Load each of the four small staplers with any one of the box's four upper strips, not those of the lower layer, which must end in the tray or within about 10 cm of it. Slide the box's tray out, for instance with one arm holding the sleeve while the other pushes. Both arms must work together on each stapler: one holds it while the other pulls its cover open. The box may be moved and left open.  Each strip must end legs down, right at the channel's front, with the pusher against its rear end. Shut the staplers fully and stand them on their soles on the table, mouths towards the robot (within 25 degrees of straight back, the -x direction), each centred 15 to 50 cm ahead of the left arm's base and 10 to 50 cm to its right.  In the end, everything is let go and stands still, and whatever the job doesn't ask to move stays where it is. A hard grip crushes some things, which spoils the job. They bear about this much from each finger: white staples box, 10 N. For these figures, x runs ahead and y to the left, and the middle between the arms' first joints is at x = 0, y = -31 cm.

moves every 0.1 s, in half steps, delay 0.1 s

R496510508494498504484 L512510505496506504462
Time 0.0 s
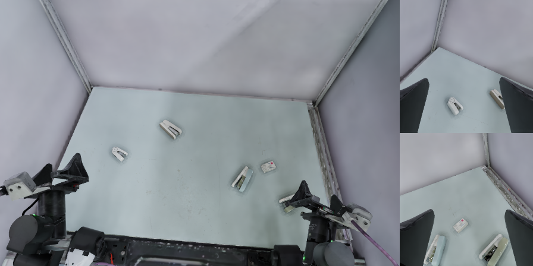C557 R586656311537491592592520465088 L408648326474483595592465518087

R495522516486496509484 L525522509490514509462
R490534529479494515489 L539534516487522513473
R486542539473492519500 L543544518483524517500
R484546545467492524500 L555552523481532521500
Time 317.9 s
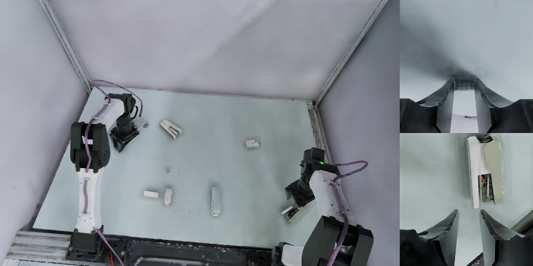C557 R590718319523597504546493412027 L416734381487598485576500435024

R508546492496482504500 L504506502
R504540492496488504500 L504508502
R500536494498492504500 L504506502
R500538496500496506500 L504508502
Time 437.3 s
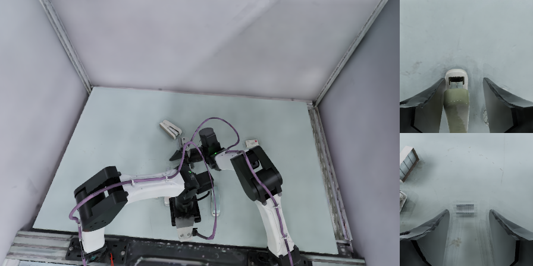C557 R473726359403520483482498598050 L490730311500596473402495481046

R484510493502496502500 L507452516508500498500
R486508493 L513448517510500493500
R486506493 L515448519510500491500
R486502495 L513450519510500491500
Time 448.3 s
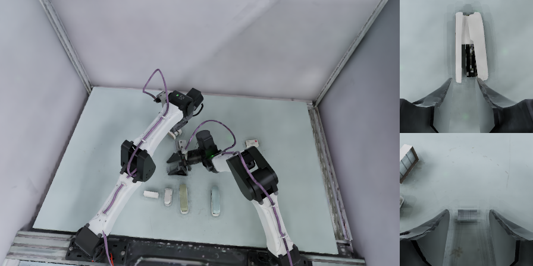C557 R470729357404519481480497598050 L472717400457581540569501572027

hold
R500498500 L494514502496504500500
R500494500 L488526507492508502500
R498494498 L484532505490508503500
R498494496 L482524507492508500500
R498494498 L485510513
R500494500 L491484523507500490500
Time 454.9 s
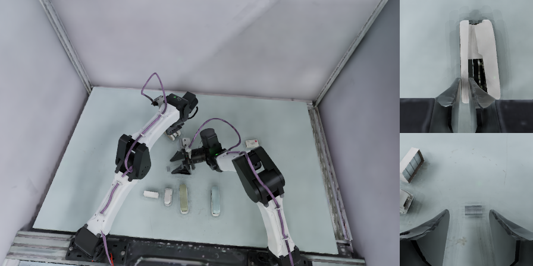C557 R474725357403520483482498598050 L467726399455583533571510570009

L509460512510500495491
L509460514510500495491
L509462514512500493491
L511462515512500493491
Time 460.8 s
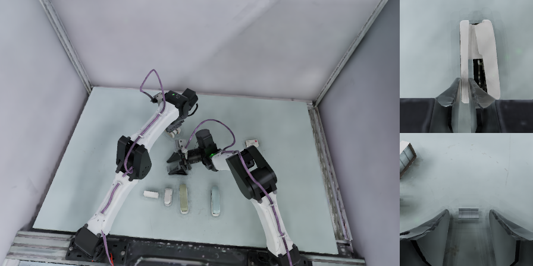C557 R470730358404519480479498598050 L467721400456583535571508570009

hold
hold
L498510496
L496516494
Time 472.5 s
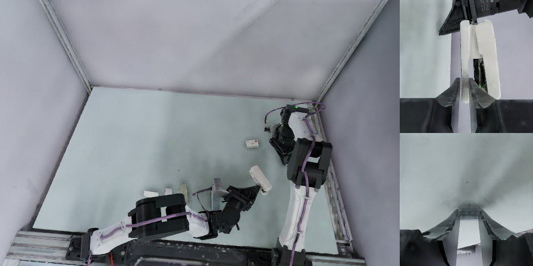C557 R597734367506599486589501546023 L557713334552505585509400500009

R498504500 L518446493503504478491
R498506500 L512460493503504484491
R498504500 L508474496501504490491
R498504500 L504486498
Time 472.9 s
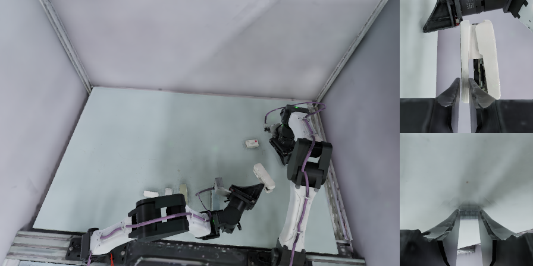C557 R597734367506599486589501546023 L559707333553500585501400499009

R498504500 L502494498
R498504500 L502496498
R498504500
R498504500
R498504500
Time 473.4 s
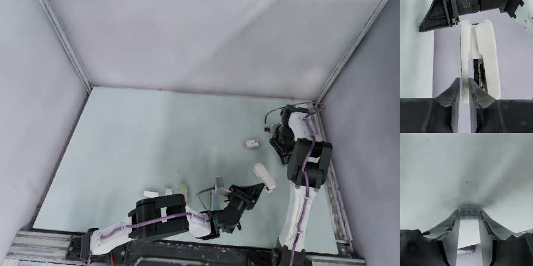C557 R597734367506599486589501545023 L559706333553499585499400499009

R498504500
R498504500
R498504500
R498504500
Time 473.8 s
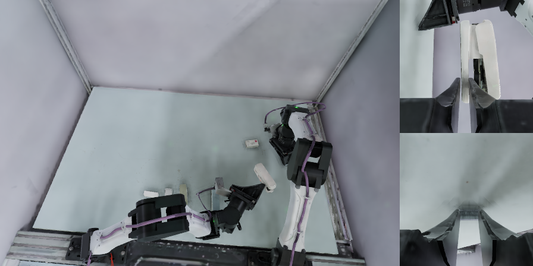C557 R597734367506599486589501545023 L559706333554499584499400499009

R498504500500500502527
R498504500500500502527
R498504500500500502526
hold
R498500504
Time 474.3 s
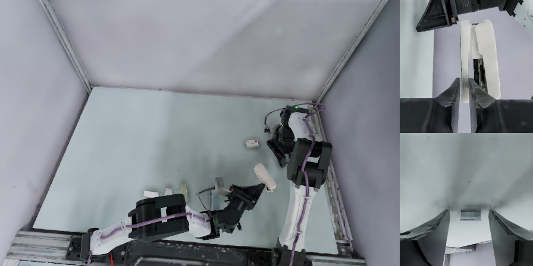C557 R597734366506599484589502545049 L559706333554499584499400499009

R498500504
R498500504
R498492500500500502500 L500496500
R498484494 L500496500
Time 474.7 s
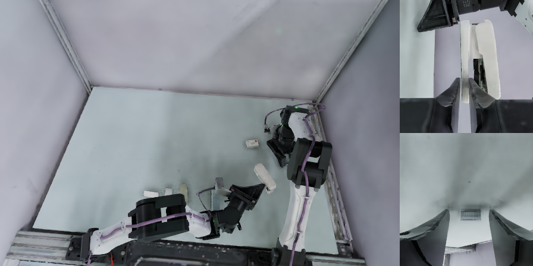C557 R597734366506599484589502545049 L559706333554499584500400499009

R498472492498500502500
R497460490
R498446492498500502500
R498434492
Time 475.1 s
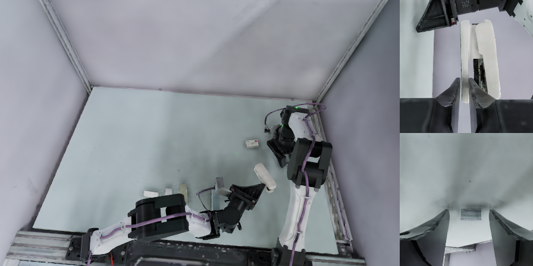C557 R597734366505598483589503545050 L559706333554499584499400499009

R496420494498500500500
R492412496
R490400499504500500500
R488392503508502500500
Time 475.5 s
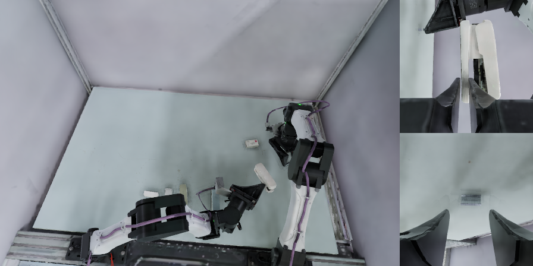C557 R598729365504598481589505545050 L559706333554499584499400499009

R480380503522506499500
R470368502534510498500
R451358479544514500500
R438350465554518501500
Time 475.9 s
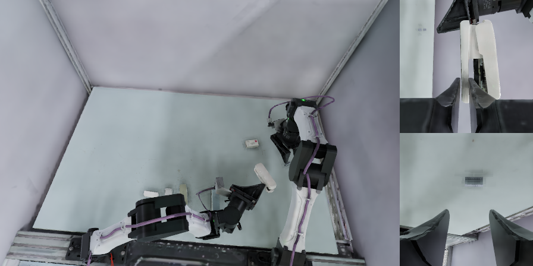C557 R597720364503599485590504543050 L559706333554499584499400499009

R425354446558520505500
R417362438560518507500
R412376431559514511500
R412384425555514511500
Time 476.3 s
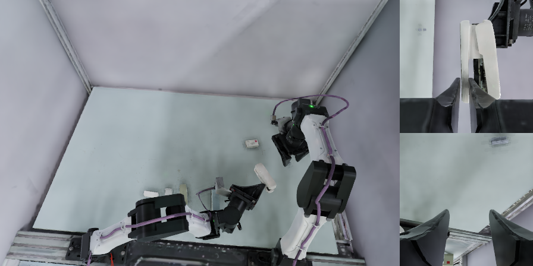C557 R588703352501600505593497537050 L559706333554499584499400499009

R420400432551510513500
R427414442547508514500
R435428449543508516500
R452448469533506512500
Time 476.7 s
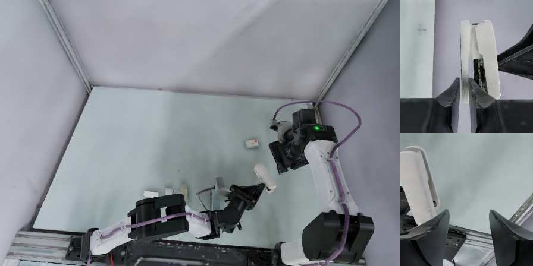C557 R578691339496597525594495533050 L559706333554499584499400499009

R454460472531504512500
R457468476531502512500
R456474472529502512500
R459468476531500510500
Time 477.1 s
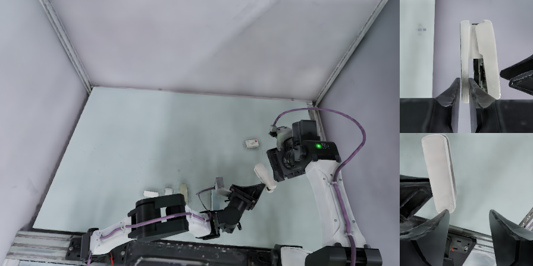C557 R572689333492594534595496532050 L559706333554499584499400499009

R465464486529502510500
R470476494525500509500
R476484499520502507500
R478490501518500505500
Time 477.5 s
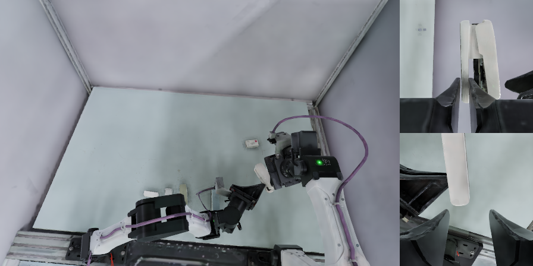C557 R569688329489591541595497532050 L559706333554499584499400499009

R480490503516500505500
R482486503518500505500
R482484505518500505500
R484480505518500505500
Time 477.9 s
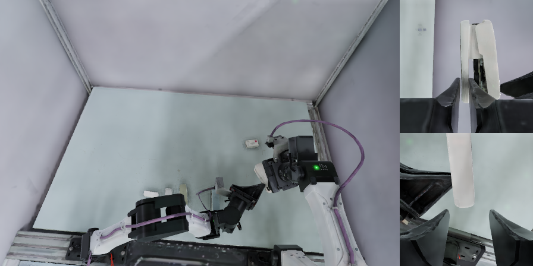C557 R568691327488590541594497533050 L559706333554499584499400499009

R484476509516500505500
R487472511516502505500
R487472511514502505500
R486474509514502503500
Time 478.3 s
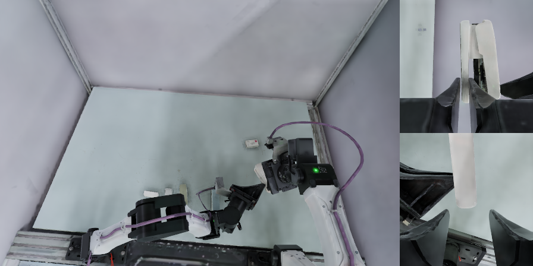C557 R567692327488590542594497533050 L559706333554499584499400499009

R488474509514502503500
R490474509514500503500
R494480506510502501500
R498488506506500502500
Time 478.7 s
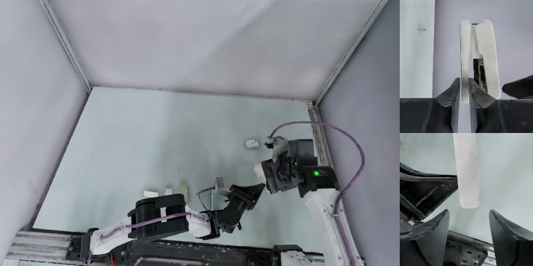C557 R566690328487588546595497532050 L559706333554499584499400499009

R498494506
R500496504
R500496504
R500496504
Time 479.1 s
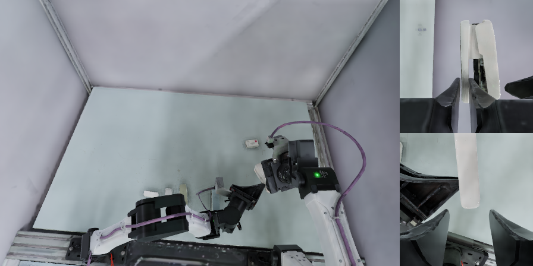C557 R566689328486587548595497532050 L559706333554499584499400499009

R500496502
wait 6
R498514506504490500500
R497526514506480500500
R499534514506480500500
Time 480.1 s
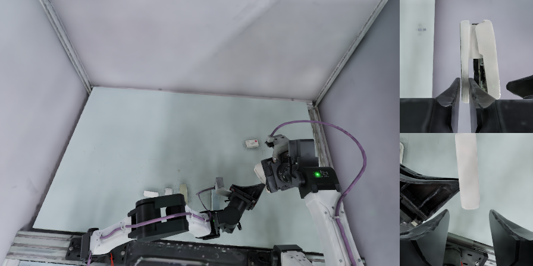C557 R565688329485586549594497534050 L559706333554499584499400499009

R500542506500484498500
R502542502498492498500
R502544504
R502544498
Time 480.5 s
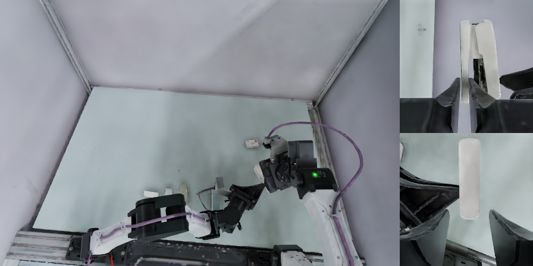C557 R565692331482585549592496540050 L559706333554499584499400499009

R502542492494498498500
R502532492494498498500
R502524492
R502522494
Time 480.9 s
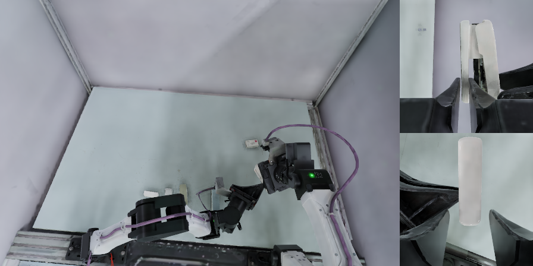C557 R565695331482586548592497540050 L559706333554499584499400499009

R502520492
R502520492496498498495
R501520490496498498495
R501518490496498498495
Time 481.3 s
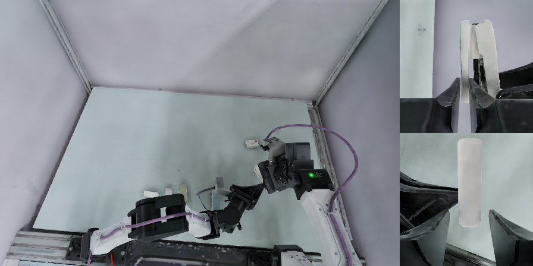C557 R565696331482586548592497540047 L559706333554499584499400499009

R502510494498500500492
R500502500500500500495
R500498500500500500492
R500498500500500500492
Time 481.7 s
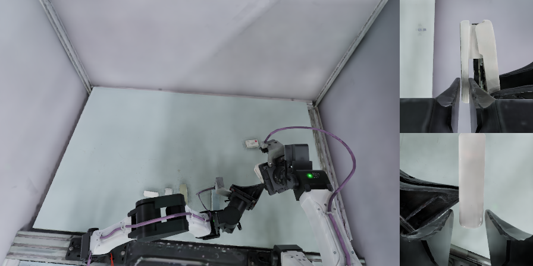C557 R565698330482587546591497541039 L559706333554499584499400499009

R500498500500500500495
R500498500500500500492
R500498500500500500492
R500498500500500500492
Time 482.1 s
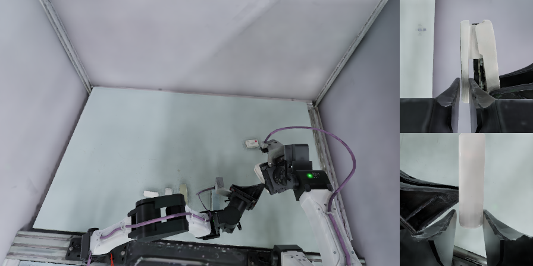C557 R565698330482587547591497541030 L559706333554499584499400499009

R498500498500500500492
R498500498500500500495
R500500498500500500495
R500496496498502500506
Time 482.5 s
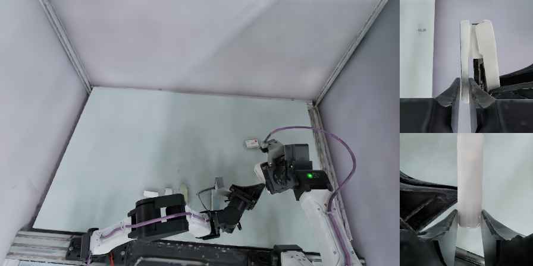C557 R565698330482587547591496541028 L559706333554499584499400499009

R500492494
R498486494496502500500
R500480496
R498470498
R496462502496502500500
R491452513 L498504500
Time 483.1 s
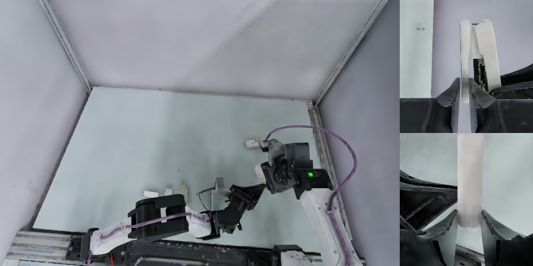C557 R565696330483587545591497541028 L559705332554498584498400499009

R487444519498504502500 L498508500
R482438535 L498512500
R479434547506504502500 L498516500
R473434564510502501500 L500518498498502506491
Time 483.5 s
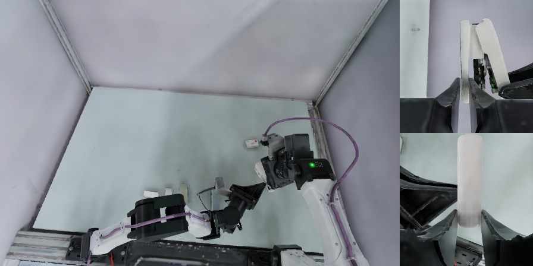C557 R564691331484590541592499540028 L559703333553497585496400499009

R470436574514502503500 L502518496500502506491
R466442584516502503500 L504518494500504506491
R465450590516502503500 L504516492500504504491
R463462592516504505500 L505512488500506504491
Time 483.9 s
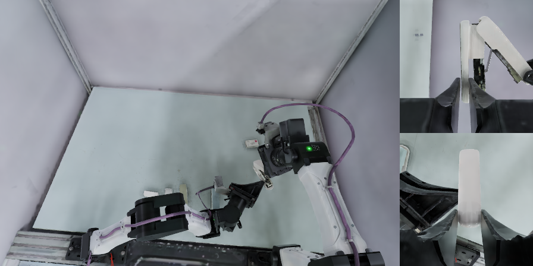C557 R561685338484590540591498541028 L558704335552498586498400499009

R463470590516504505500 L505508488
R470476574516504505500 L507502488
R472480570518504505500 L509496487502506496491
R473482566518504505500 L509490487502506494491
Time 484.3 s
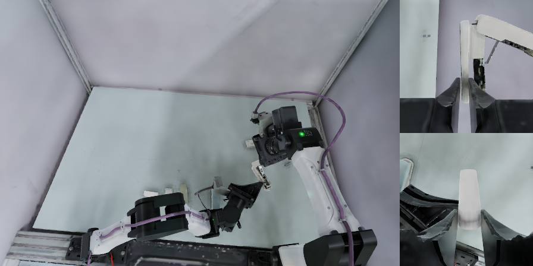C557 R558683346484590540591498542028 L558707335552501586501400500009

R473486566518506507500 L509490487502504494491
R473486566518506507500 L509488489502504494491
R473486564518506507500 L507484490502504494491
R473484562518504507500 L508480492502504494491
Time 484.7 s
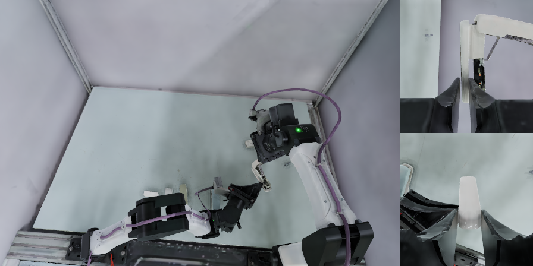C557 R557684348484590540591498542028 L558708334552501585502400500009

R473486560518504507500 L506480494502502494491
R475492555514504505500 L504480498502500494491
R475496549512504505500 L498482506
R478496543510504505500 L497484512502496496491
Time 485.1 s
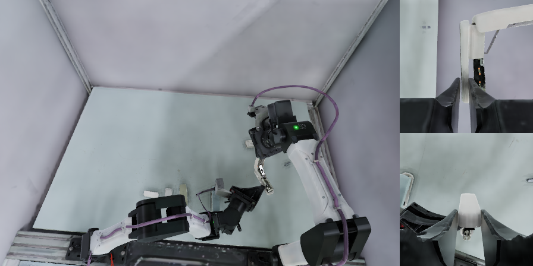C557 R556683353484589543591497542028 L559707331555500583501400499009

R480494535510504505500 L495488514
R483494527508502504500 L495488514
R485494523506502504500 L495490514
R487494519506502504500 L495492514
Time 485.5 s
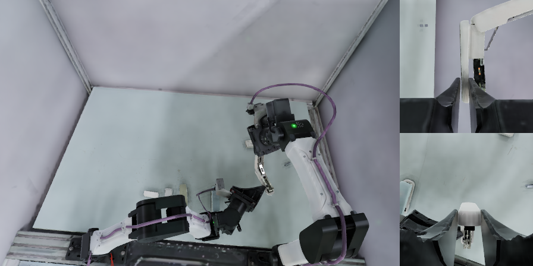C557 R555684355483588545591497541028 L560707331556499583500400499009

R487496517 L495494514
R489496515 L495496512
R490496509 L495498510
R494498502 L494502508
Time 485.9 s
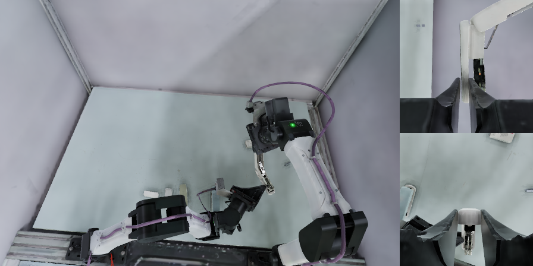C557 R554683357482587547591497540028 L560705331556498583498400498009

L496504508
L496504506
R500498496 L496504506
R502498496 L496506506
R502500496 L496506506
R502500496 L496504506
R502500496 L496504506
R502500496 L496506504
R502500496 L496506504
R502500496 L496504504
R502500496498500500517 L496504504
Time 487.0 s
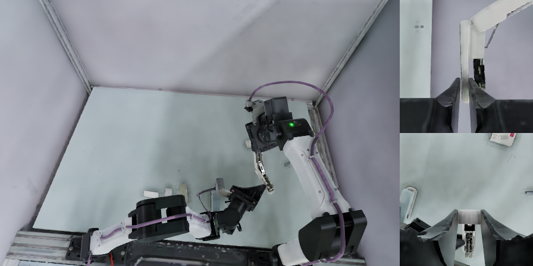C557 R553683358482586547591497540028 L560705331555498583498400498009

R502500496498500500517 L498506504
R502500496498500498514 L498504502
hold
R502498502 L502494494
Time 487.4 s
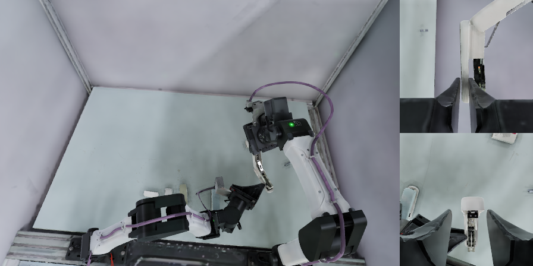C557 R553683357482587546592498539044 L559706333554499584501400499009

R504496504 L502494494
R504496506 L502494494
R504494500 L502494494
R506492494498498496500 L502494494
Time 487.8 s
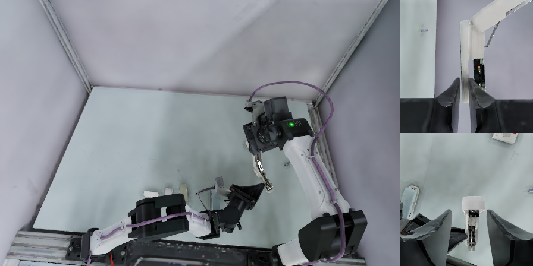C557 R553683357482587546592498540044 L559706333554499584501400499009

R505486490 L502494494
R505478490496498496500 L502494494
R504472492496498498506 L500494498
R502470492496496500506 L500494498
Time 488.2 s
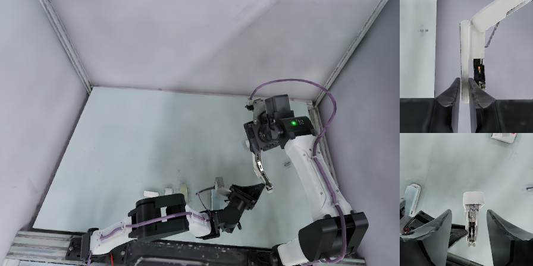C557 R553679357482587547592498540044 L559706333554499584501400499009

R504462498500496508505 L500496498
R506452504505496514500
R531440510515502523500
R557430519526508529500
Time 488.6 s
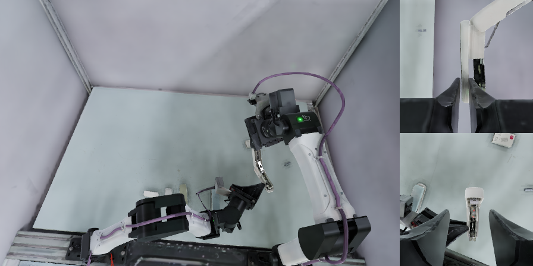C557 R552672357478584549592500540049 L559706333554498584499400499009

R575450518534510532500
R575458522546506534500
R567486520556500531500
R564508527560494527500
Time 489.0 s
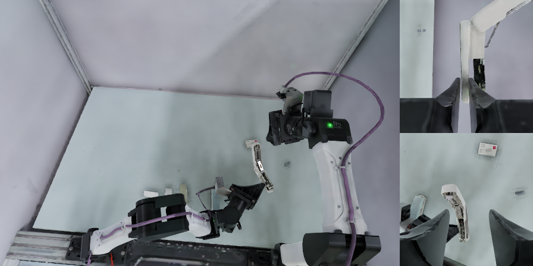C557 R566666358473574562595509530049 L559706333554498584499400499009

R562524537563490521500
R562522545569486514500
R558520545572484506500
R556516541574482498500
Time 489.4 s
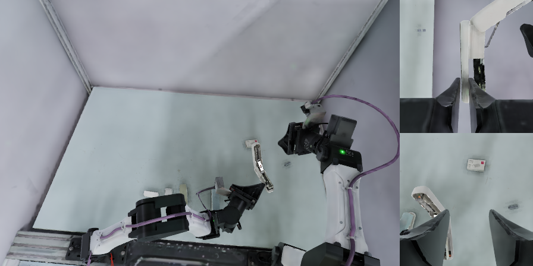C557 R577674359468555577594515529049 L559706333554498584499400499009

R552520533568482492500
R549524525559484489500
R535512520547486487500
R531526514541486488500
